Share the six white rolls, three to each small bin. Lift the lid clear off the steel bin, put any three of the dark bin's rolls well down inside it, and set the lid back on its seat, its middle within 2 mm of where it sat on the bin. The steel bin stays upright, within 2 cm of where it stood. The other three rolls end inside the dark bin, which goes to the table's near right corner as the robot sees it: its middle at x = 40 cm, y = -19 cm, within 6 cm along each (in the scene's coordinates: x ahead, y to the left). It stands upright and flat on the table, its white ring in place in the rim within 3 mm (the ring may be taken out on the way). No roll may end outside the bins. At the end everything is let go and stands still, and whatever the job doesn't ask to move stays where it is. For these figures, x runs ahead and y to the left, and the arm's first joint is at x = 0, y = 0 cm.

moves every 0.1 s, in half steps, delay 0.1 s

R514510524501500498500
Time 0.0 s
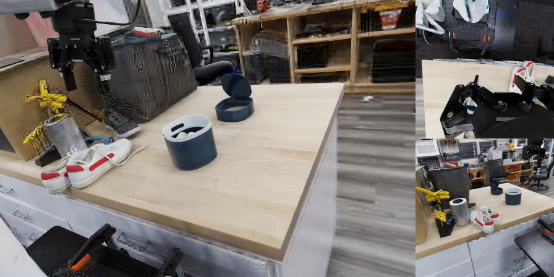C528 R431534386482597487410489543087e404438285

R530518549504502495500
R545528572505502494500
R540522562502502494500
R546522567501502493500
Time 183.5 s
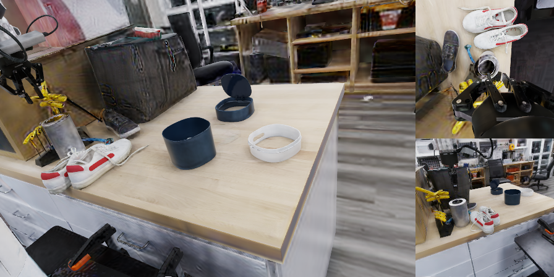C528 R353548458504600506445507417034e408449354

R535506497500532503486
R553508494500546503488
R563506491500554500500
R564506490500556500500
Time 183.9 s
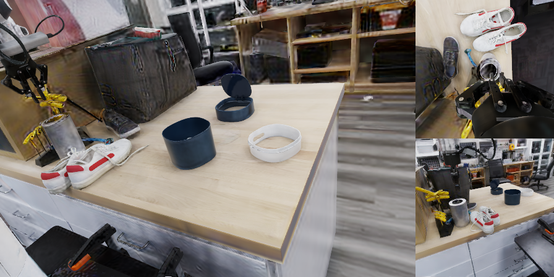C528 R357549458503600505434505425019e409448353

R561504487502558501500
R560504486502558501500
R560504486503558500500
R560504486501558498500
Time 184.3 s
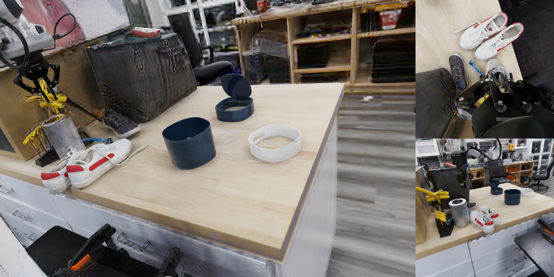C528 R367550457503600504416504446019e410446350

R560506486500558500500
R560506486500558500500
R558506488502560501500
R558506488502560501500
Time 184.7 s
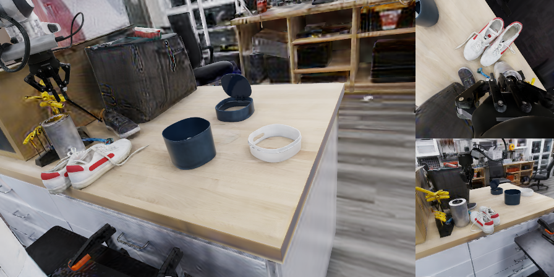C528 R376551455503600502404504471019e411444347

R557506486502558501500
R557506486500558500500
R557506486500558500500
R557506486500558500500
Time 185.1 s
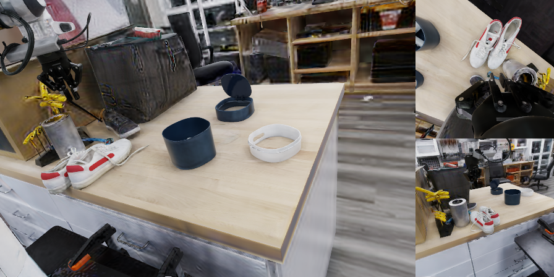C528 R386552454503600502400503499019e413443344

R556506488502558501500
R556506488502558501500
R556506488500558500500
R557506486500556500500
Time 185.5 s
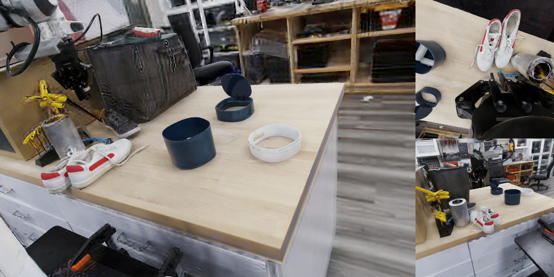C528 R395553453502600501404501527019e414442342

R556506488500556500500
R558508488499554502500
R561508487499554502500
R566510488499552502500
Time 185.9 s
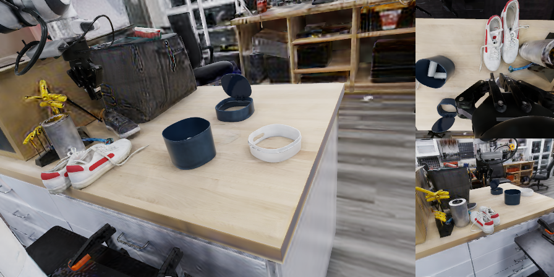C528 R404554451501600500415501552019e415441340

R568510488500550500500
R573512489500546500500
R576514489500544500500
R580516487500538500500
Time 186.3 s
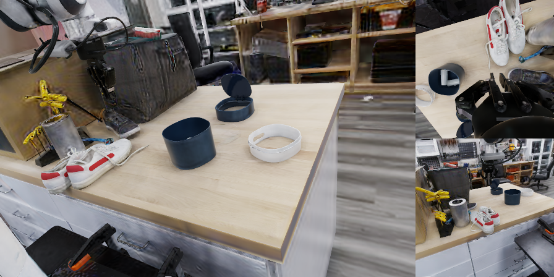C528 R416556449500600500429500571019e417441339

R584518488500532500500
R562514490500524500500
R562516493499516502500
R565518493499512502500
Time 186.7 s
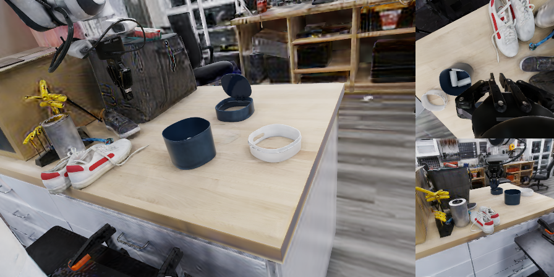C528 R429558447500600501440499580019e420441339

R571520495498508499500
R581524495
R587528497
R585530499
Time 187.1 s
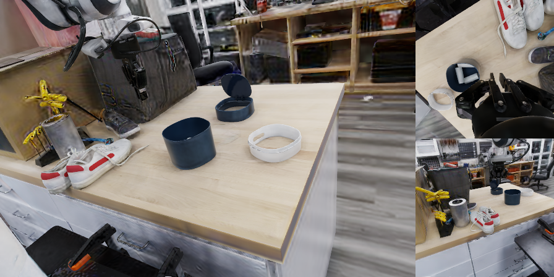C528 R441560445500600501445499583019e422441339

R566528504
R555528505
R544524509
R540522511
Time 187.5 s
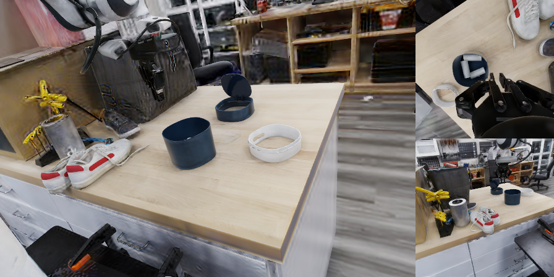C528 R452562443500600501445499584019e425442339

R537520514
R532518515
R528516517
R523514519
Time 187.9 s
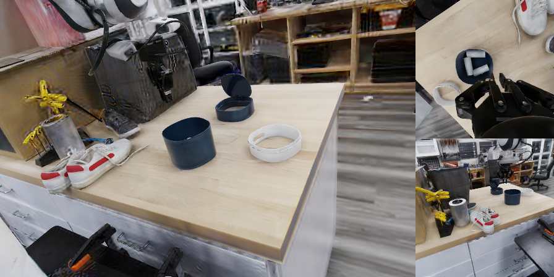C528 R457564442501600501445499584019e426442340

R522514520
R522514520
R522514520
R517514521
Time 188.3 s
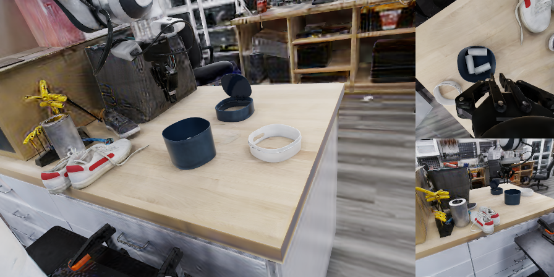C528 R460564442501600501445499583019e427442341

R511512522
R505510522
R504510521
R504510521
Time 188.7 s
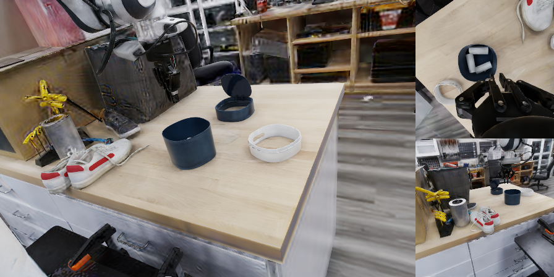C528 R462565442501600501445499583019e428443341

R502510517
R500508513
R498504506
hold
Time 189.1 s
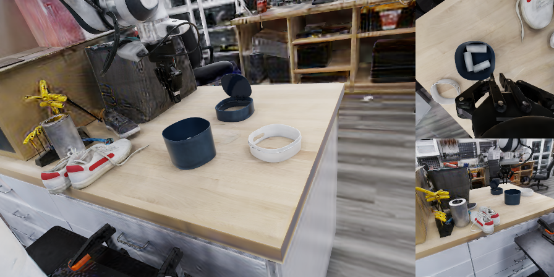C528 R462566445500600501444499583019e429444343

R499496494
R501494493
R502494491
R501496493
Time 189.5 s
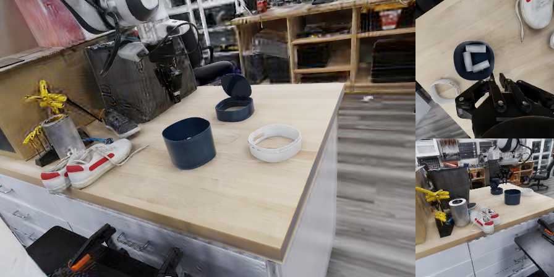C528 R462567445500600500444500583019e429445344

R501496493
R499496494
R499496494
R499496494
R499496494
R499498494
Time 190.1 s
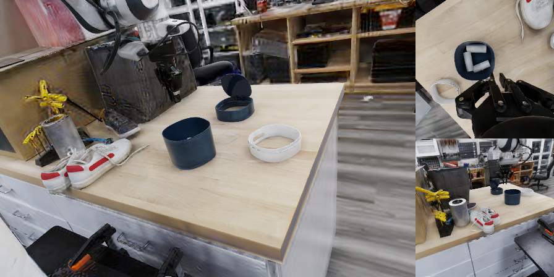C528 R462566445500600500444500583019e429445344

R491524493
R482550488500496500500
R474572487
R475580493503494500500
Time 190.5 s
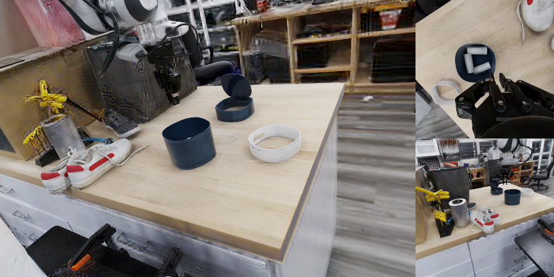C528 R461568443500600499443501582019e429445344

R482570501
R491564505
R497556510
R501550511
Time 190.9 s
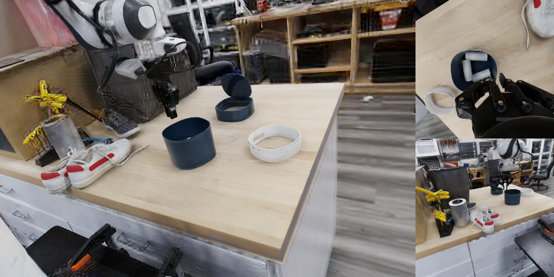C528 R457577441499600498442501581019e429446347

R503540512
R503536512
R503534512
R503534512
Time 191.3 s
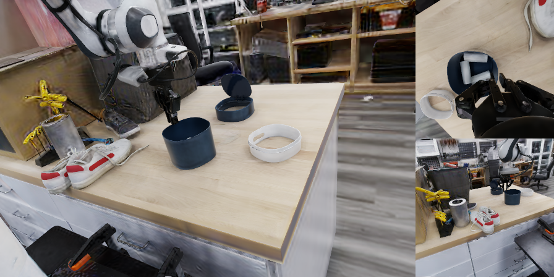C528 R457581441499600498441501581019e430447349

R504536511
R504536511
R506534512
R504528511
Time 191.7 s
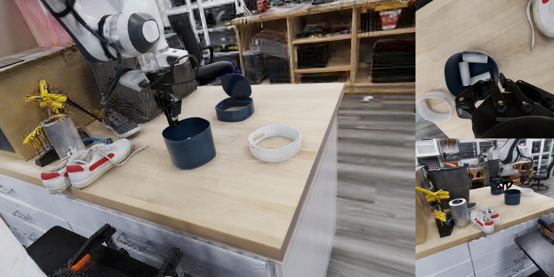C528 R457584441499600498441501581019e431448350

R503522512
R503518512
R503516512
R506514512
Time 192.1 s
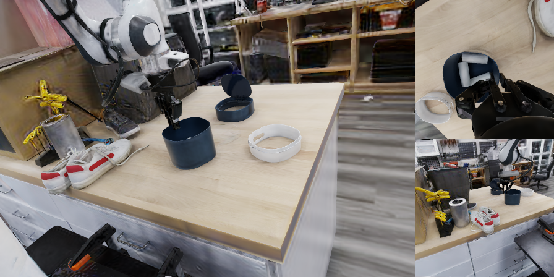C528 R457585441499600498441501581019e431449351

R506514512
R504514508
R501512506
R500506503
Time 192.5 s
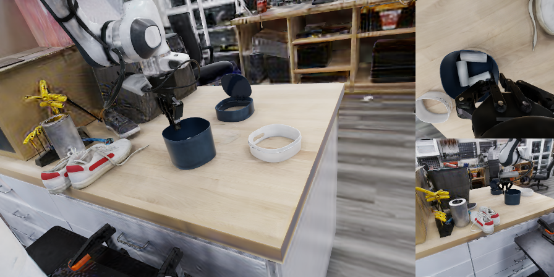C528 R457587442500600500441500581019e431450352

hold
hold
R499496502
R499496502
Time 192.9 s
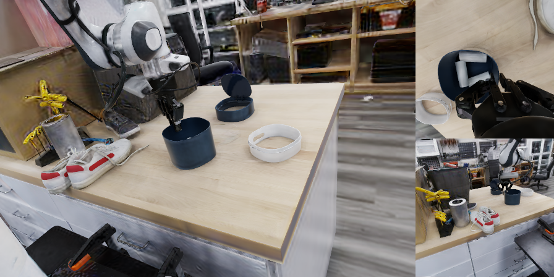C528 R457588443500600500441500581019e431450352

R499496502
R500496500
R500496500
R500496500
R500496500
R500496500
R500496500500500500480
R500496500500500500480
R500498500500500500482
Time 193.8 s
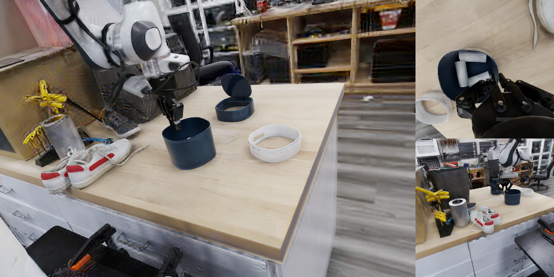C528 R457587443500600500442500581012e431450352

R498500499500500500492
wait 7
R500480497
R500460497
R500442497
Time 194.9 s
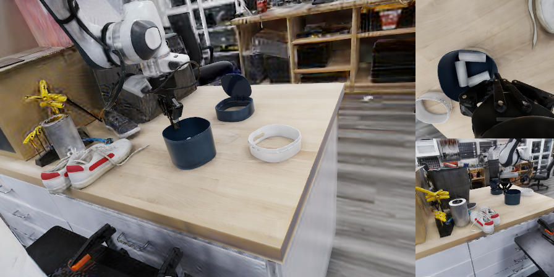C528 R457587443500600501442499581002e431450352

R498426496
R497440495
R497458495
R494478495
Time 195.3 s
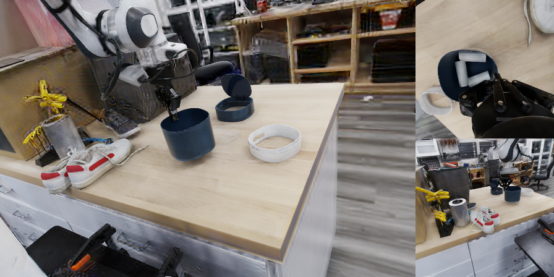C528 R458579443501600501442500581002e430447348

R494490495
R492496494
R494496495
R495494496
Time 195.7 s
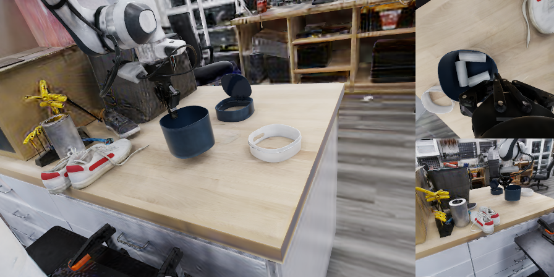C528 R458578443501600501442500581002e429446347

R496494499
R497494500
R497494500
hold
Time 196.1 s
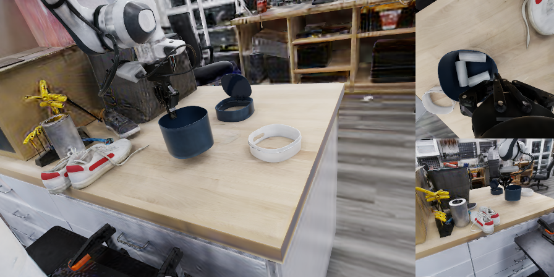C528 R457577442501600500442500581002e429446347

hold
hold
hold
hold
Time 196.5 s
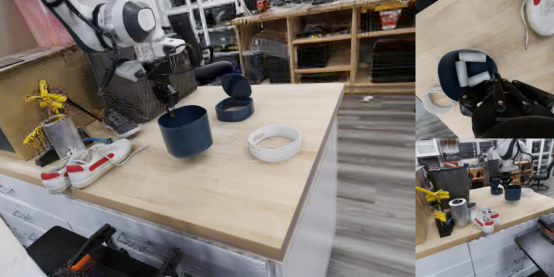C528 R457577443500600500442500581002e429446347

hold
hold
R517504475
R533504452
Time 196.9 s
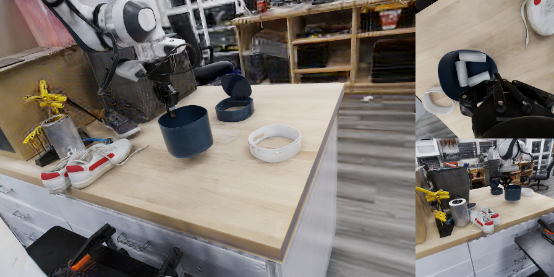C528 R457577442500600500442500581002e429446346

R543504437
R550500425
R552498419
R547496425
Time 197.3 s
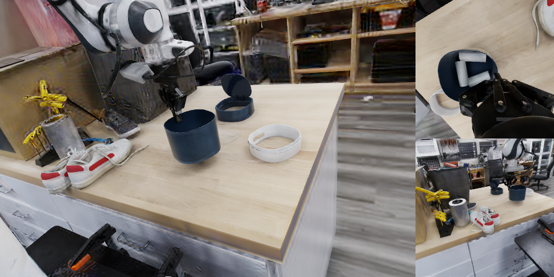C528 R463578434499600498442501581002e430444343

R548498423
R550498422505500497497
R546498429505500497497
R550498427505500497497
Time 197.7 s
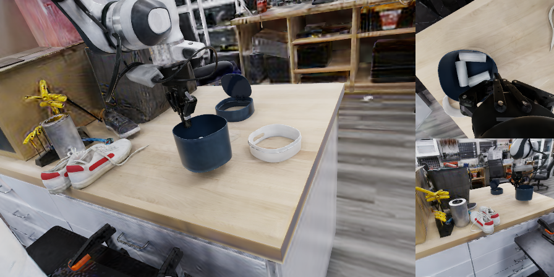C528 R471578422498600498441501581002e430442338

R551498426505500497497
R549498432505500497497
R552498429507500495497
R553498427507500495497
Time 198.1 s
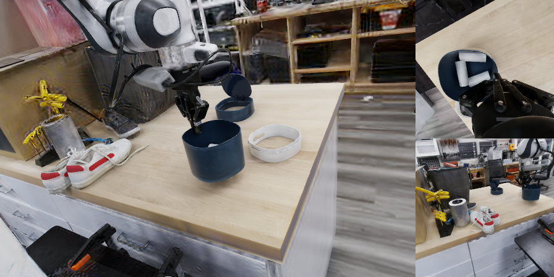C528 R478578411498600497441501581002e430440333

R549498432507500495497
R550498430507500495497
R552498429507500495497
R548498433505500497497
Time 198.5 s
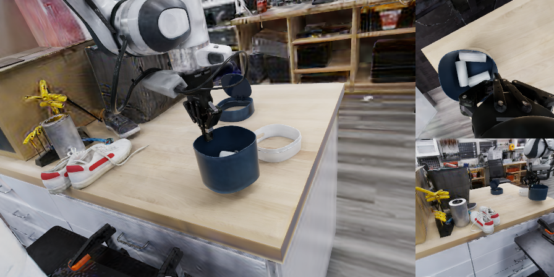C528 R485579400498600498441501581002e430439328

R545506441505500497497
R537510453507500495497
R533514465505500494497
R522522479505500494497
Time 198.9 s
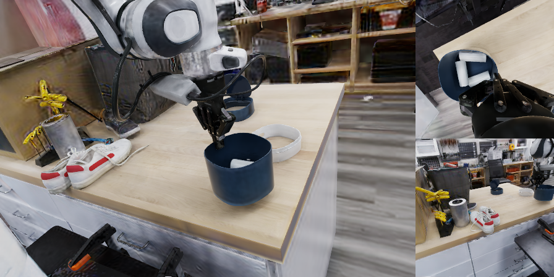C528 R491580390498600498442500581002e431438325

R516524492504500495497
R513526500504500495497
R513528506504500495497
R515530507504500495497
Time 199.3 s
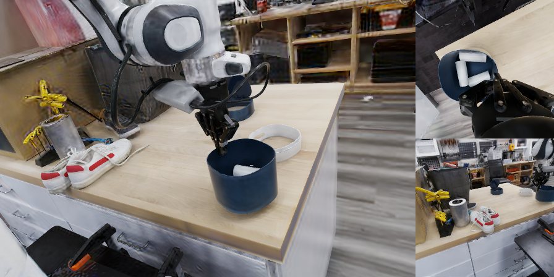C528 R491582387498600499441500581002e432438325

R515526507504500495497
R515526507504500495497
R515526507504500495497
R515522507504500495497
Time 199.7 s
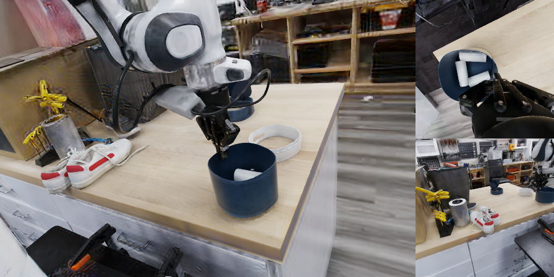C528 R491585387498600499441500581002e433439327

R515518507504500495497
R515512507504500495497
R515510507504500495497
R515510507
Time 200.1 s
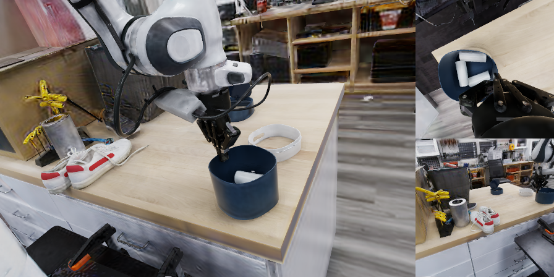C528 R492586387498600499441500581002e434439328

R515510507
R512508504
R507508501
R503506500
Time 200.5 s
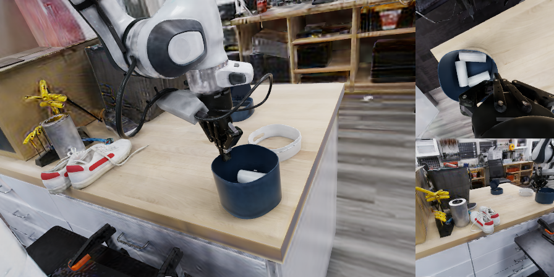C528 R493587388500600500441499581002e434440329

R500504500
R499504502
R499504502
R499504502
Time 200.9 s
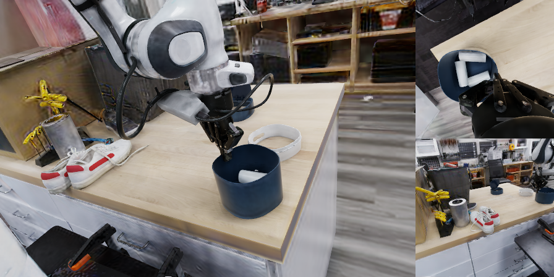C528 R493587388500600500441500581002e434440329

hold
hold
R500502500500500500517
R500502500500500500517
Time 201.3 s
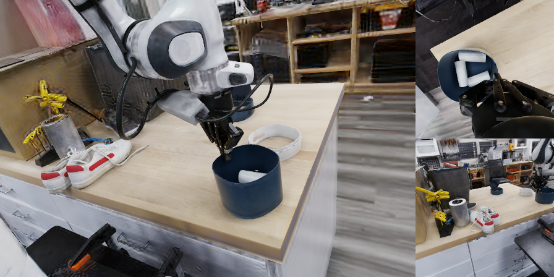C528 R493587388500600500441500581003e435440329

R500502500500500500516
R500498500500500500507
R499494502
R500490503
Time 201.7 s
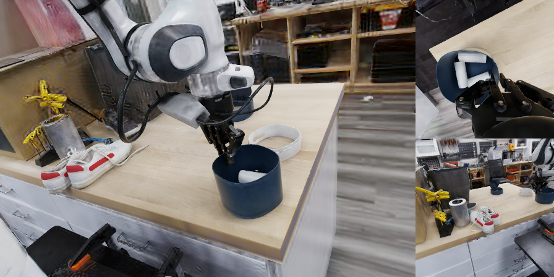C528 R493588388500600500441500581019e435440330

R499490502
R499490502
R499490502
R500492500
R498494499
R497470498
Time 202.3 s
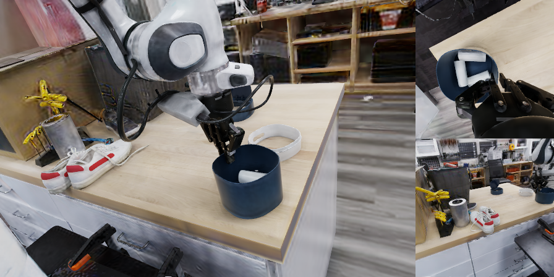C528 R494587389500600501441500581019e435440329

R497444498
R497414498
R500390500
R514408524
